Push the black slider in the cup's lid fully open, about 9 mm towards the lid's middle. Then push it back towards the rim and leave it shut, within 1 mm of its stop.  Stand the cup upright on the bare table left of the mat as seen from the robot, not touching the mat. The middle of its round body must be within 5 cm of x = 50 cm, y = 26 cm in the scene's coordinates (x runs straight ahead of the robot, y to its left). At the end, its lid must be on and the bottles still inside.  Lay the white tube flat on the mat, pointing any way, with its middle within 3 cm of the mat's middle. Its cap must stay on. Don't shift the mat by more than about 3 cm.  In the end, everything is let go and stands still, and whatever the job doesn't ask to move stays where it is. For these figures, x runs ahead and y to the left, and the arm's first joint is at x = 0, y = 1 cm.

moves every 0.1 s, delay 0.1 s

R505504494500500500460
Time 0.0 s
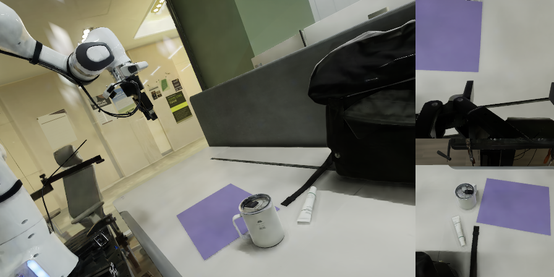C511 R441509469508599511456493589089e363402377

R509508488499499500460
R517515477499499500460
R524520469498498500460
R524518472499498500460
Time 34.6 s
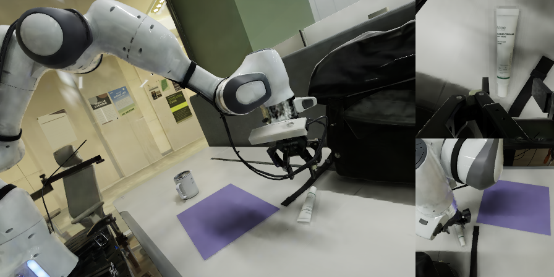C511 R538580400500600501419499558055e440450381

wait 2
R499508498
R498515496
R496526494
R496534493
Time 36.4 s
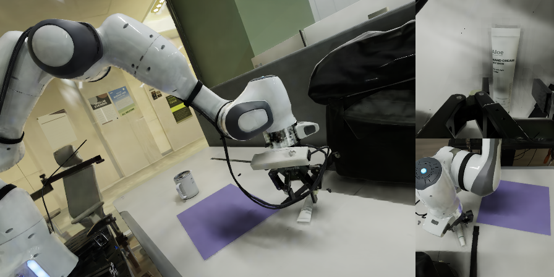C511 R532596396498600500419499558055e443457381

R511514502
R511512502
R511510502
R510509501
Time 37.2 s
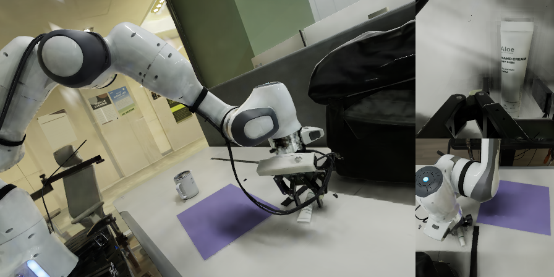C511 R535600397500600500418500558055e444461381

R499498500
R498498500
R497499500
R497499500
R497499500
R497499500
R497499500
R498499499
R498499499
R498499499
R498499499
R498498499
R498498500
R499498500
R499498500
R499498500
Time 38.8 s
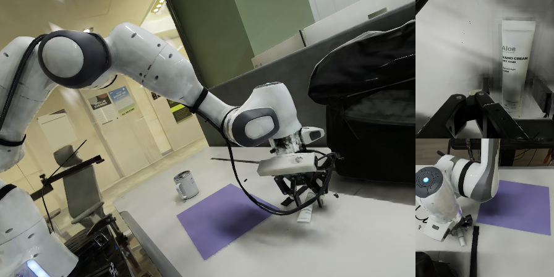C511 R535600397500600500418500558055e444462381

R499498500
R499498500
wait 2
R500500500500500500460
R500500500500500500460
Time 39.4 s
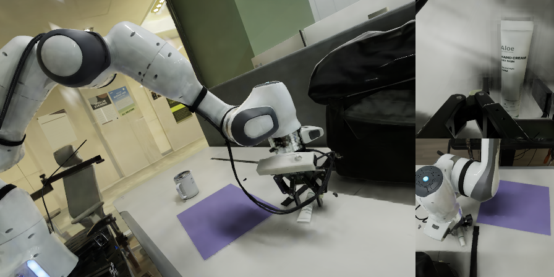C511 R535600397500600500418500558053e444461381

R500500500500500500460
R500500500500500500460
R500500500500500500468
R500500500500500500473
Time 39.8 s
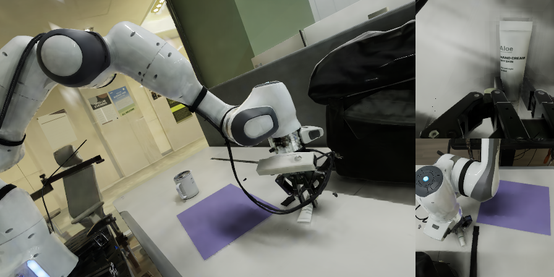C511 R535600397500600500418500558027e444461381

R500500500500500500474
R500500500500500500474
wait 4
R500492500
R500483500
R490474506
R478468511
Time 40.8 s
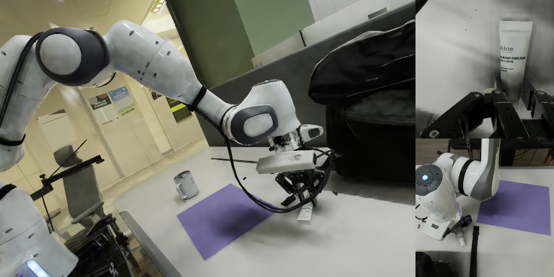C511 R535597397500600500418500558027e443458381

R465473517
R457480521
R454487523
R453493523
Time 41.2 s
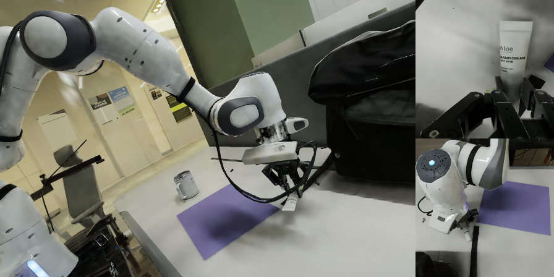C511 R525591403498600501418498558027e440449382

R453495523
R454496522
R468495515
R470495515
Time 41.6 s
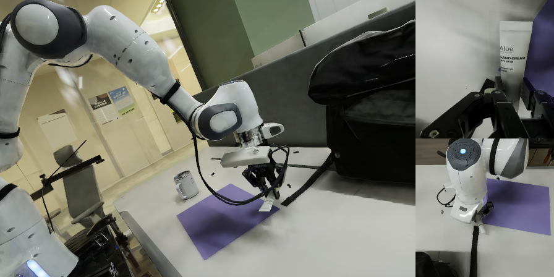C511 R511591410498600500418498558026e435442386

R470495516
R465495519
R474495515
R473495516
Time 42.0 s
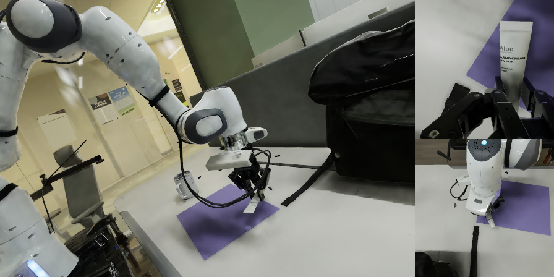C511 R501591416498600500418498558026e432438389

R471495517
R467495520
R476495516
R474495517
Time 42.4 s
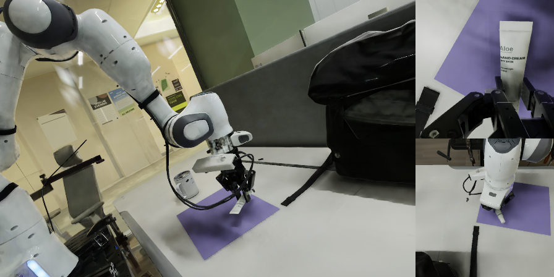C511 R491591421497600500418498558026e429435392

R473495518
R468496520
R478496515
R478499516
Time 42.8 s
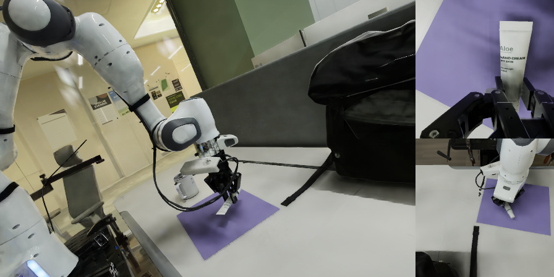C511 R480591427497600500418498557026e425432395

R481501514500500497490
R481504514500500497490
R487503511500500497490
R493507508500500497490
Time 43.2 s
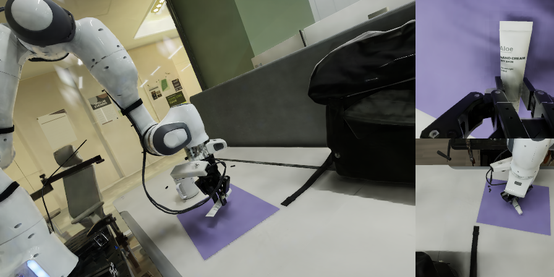C511 R472592431497600500418498557026e423431398

R500509506500501497490
R503511504500501497490
R506513503500501497490
R507514504499500497490
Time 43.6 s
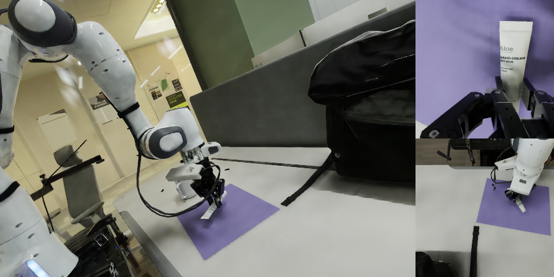C511 R469594432497600500418498557026e422432400

R509515503499500497490
R510516503500500497490
R512516503500500497490
R513516503
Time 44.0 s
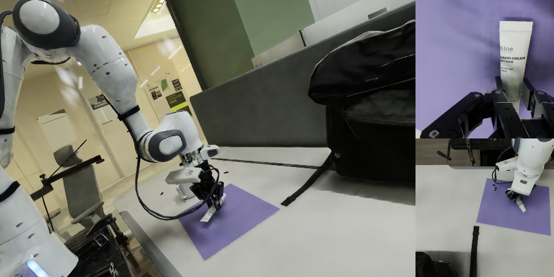C511 R467596432497600500418498557026e423433401

R514513503
R515511504
R516509504500500497490
R516508504500500497490
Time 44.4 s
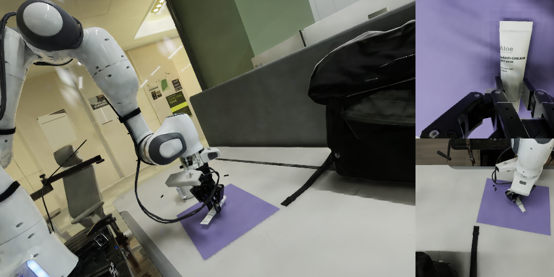C511 R467597432497600500418498557026e424434402

R516508504500500497490
R515508504500500497490
R513508504
R508506503
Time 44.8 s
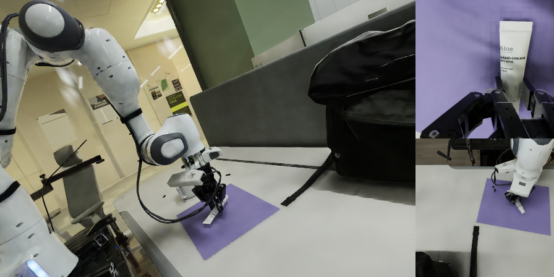C511 R470598432499600500418499557026e424435402

R504504502
R502501501
hold
hold
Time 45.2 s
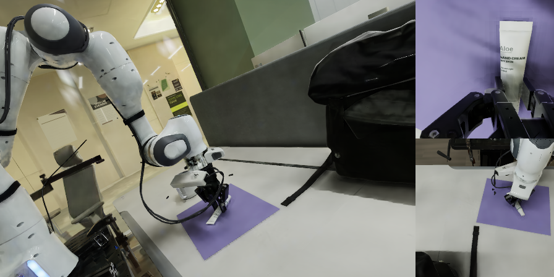C511 R471599433500600500418500557026e425437403

hold
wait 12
R498500499500500500525
R498500499500500500525
R498500499500500500525
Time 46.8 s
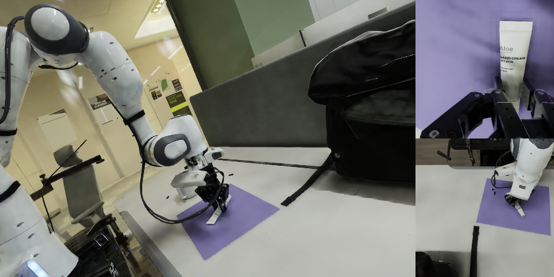C511 R471600433500600500418500557034e425437403

R500499500500500500516
R501499501500500500507
R502498501
R502498501
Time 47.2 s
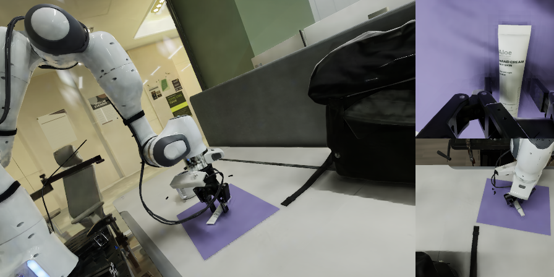C511 R471600433500600500418500557051e425437403

R502498501
R502498501
R502499501
R501499501
hold
R500490500
R500482500
R499466500500500500538
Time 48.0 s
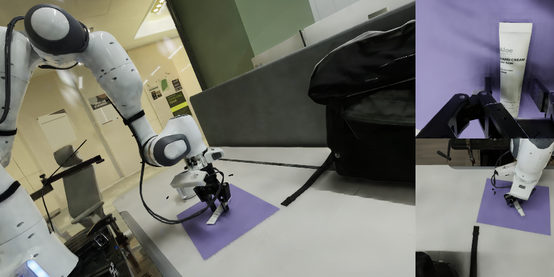C511 R472599433500600500418500557051e424435403

R497453499499500501538
R493440497499500502536
R490432496499500502526
R488436495499500502517
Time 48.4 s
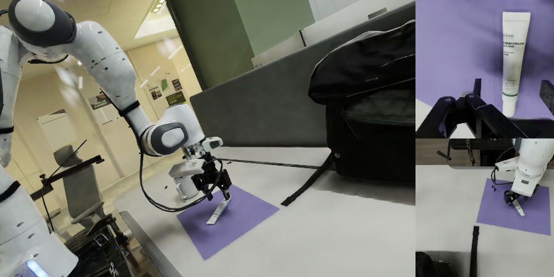C511 R474586434502600500418501557081e419428400

R486443493499500502508
R485462493
R486479494
R487491495500501503500
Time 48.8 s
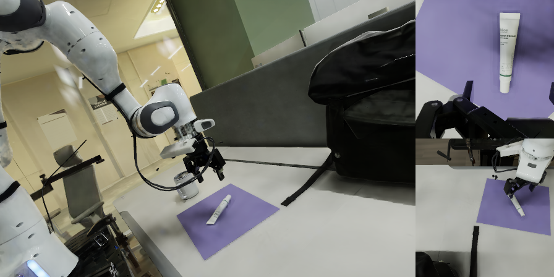C511 R474572434503600500418502557089e411419396

R488497496500501503500
R489499497500501503500
R491498498
R492497499
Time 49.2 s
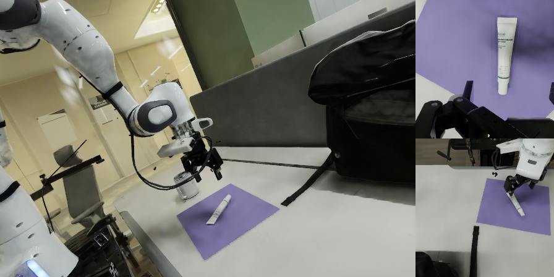C511 R472573433501600500418501558089e410418395

R495496499
R497497499
R499498499
hold
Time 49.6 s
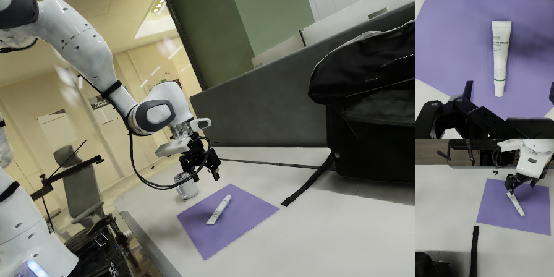C511 R471572433500600500419500559089e409418394

hold
hold
hold
hold
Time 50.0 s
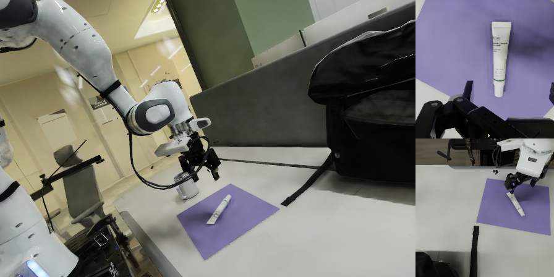C511 R471572433500600500419500558089e409417394

hold
hold
hold
hold
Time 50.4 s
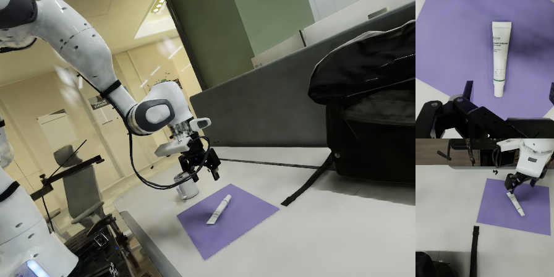C511 R471572433500600500418500558089e409417394

hold
hold
hold
hold
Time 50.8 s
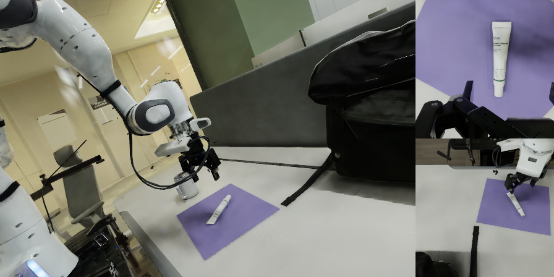C511 R471572433500600500418500558089e409417394

hold
hold
hold
hold
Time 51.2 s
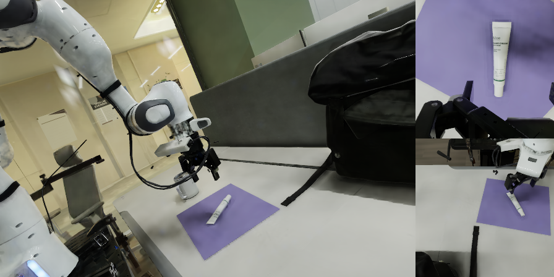C511 R471572433500600500418500558089e409417394

done
